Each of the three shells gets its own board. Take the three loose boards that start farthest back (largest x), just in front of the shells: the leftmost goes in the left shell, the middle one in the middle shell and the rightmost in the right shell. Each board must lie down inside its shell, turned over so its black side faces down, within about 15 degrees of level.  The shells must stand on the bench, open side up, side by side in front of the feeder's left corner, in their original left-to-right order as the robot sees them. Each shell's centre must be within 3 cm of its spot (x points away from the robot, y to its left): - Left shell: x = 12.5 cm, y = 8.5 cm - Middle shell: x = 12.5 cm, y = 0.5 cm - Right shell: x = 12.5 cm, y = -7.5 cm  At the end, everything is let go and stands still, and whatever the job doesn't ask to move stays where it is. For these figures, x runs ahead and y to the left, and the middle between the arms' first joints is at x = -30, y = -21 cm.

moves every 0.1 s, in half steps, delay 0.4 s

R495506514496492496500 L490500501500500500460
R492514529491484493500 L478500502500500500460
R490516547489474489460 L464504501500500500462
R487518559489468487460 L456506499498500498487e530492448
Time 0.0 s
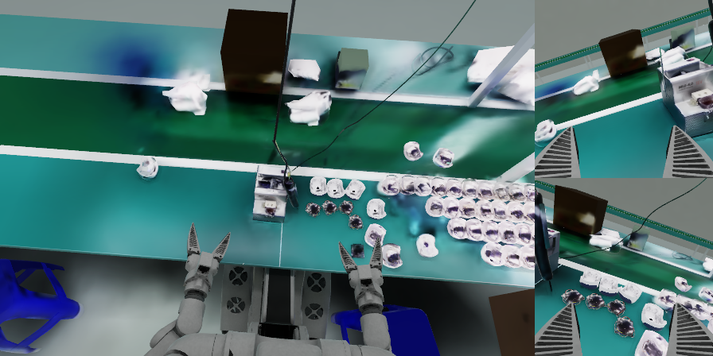C563 R589776327510535593595469502119e557742171 L460780344510536593594526479119e398716204

R485518565487466485460 L452508500498498498495e540500441
R483518568487464485460 L444502502
R485516567487464485466 L448500504
R485518567487466485489 L452502502e535506459
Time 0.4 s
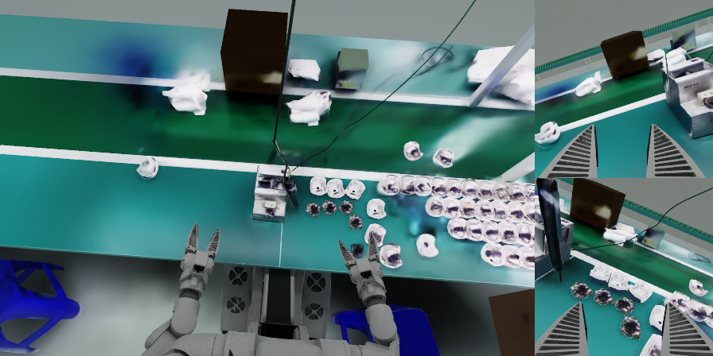C563 R588781333499542591592465517088e567754179 L456779345511536593594527478065e399713201

R487518567487466485500 L452504500e541516455
R489520565487464485500 L444500504
R489520565487464485500 L448500504
R489518565487466485500 L454500504e532520473
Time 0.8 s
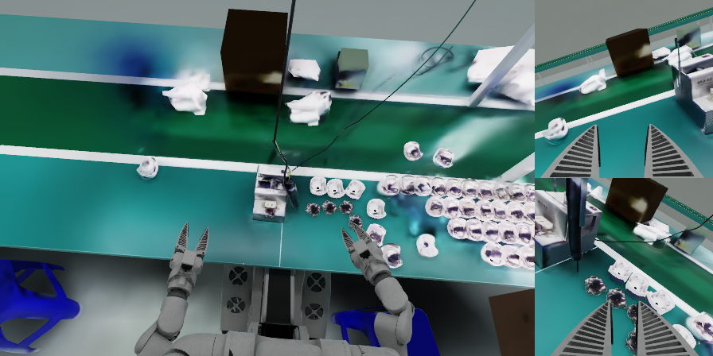C563 R584786345482553583581461543031e591769200 L447779345511536593594526479062e405712193

R491516567487466485500 L454502502e538530471
R493514567487466485500 L444500504
R497512570489466483500e570438623 L448500504
R498508572489466483500e562430622 L454500504e521524488
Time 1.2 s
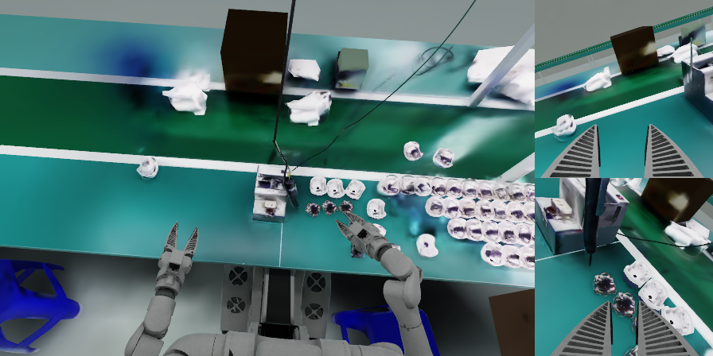C563 R581792356468564570564460566032e611770224 L438780346511536593594526479062e410713187

R508504576491468483500 L454500504e525532488
R506498578491468485500 L448500504
R502496574493470487500e499446620 L454502504
R501488570495476488500e494448603 L464500503
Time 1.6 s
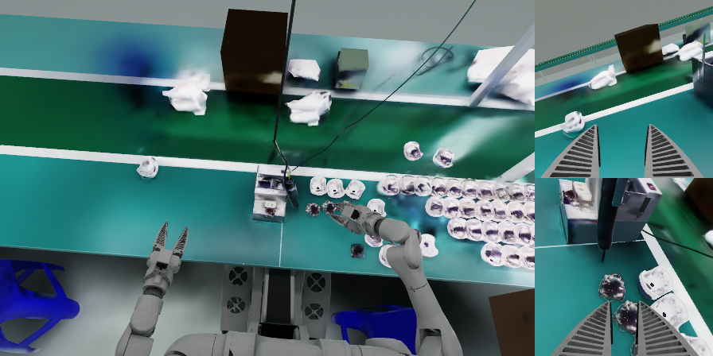C563 R576799367458575551541465584032e623762248 L428780347511536593594526479062e415716184

R505482560497480492500 L472498504e514526497
R499482542500488496500 L486500503e518530497
R496492530500490496500 L482500501
R494504523496490496500e497468540 L482500499
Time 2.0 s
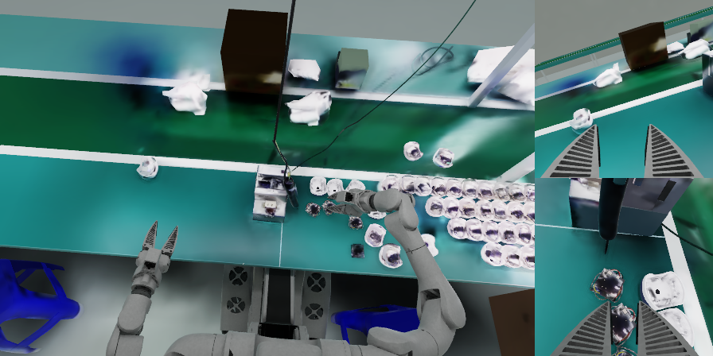C563 R575805378456584533517471594032e625753270 L419780347510536593594527479062e417720183

R494502523496490496500e501462540 L482502499
R506484532502494496500 L488502501e508516499
R502488526502494498500 L492498503e510518499
R495500512498492498500 L488500501
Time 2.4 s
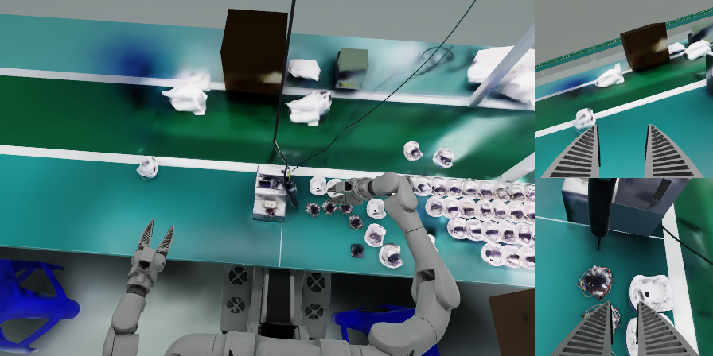C563 R575805384456586526507474596032e622748281 L416780348510536593594526479062e419724182

R497502512498494498500e500472522 L488502499
R497500512500494498500e506468522 L490502499
R506486522502496498500 L492500501
R503490516 L494500500
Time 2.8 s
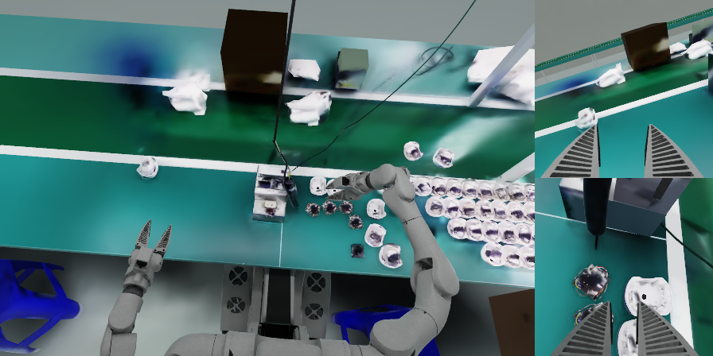C563 R575805388457587523501475597032e621743288 L414779348511536593594526479062e420725182

R496496504
Re506486504
Re506486504
R503490508
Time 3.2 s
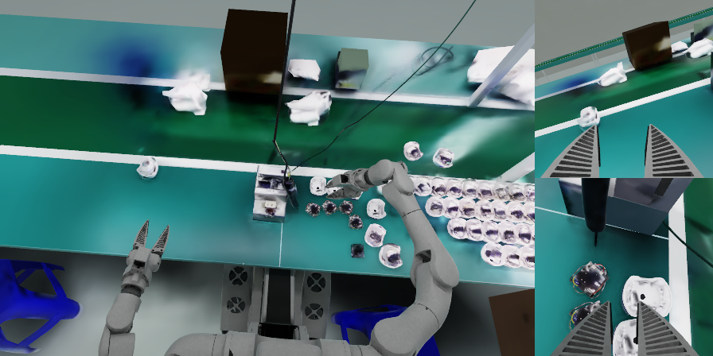C563 R574806390457588520497477597032e620739291 L412780348510536593594526479062e420726183

R498494504
hold
hold
hold
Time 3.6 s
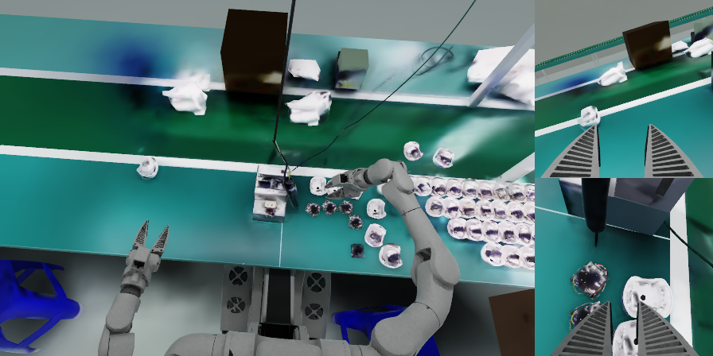C563 R574806390458588520497477597032e621738292 L412780348510536593594526479062e420726183

hold
hold
hold
R488524505
R479548510
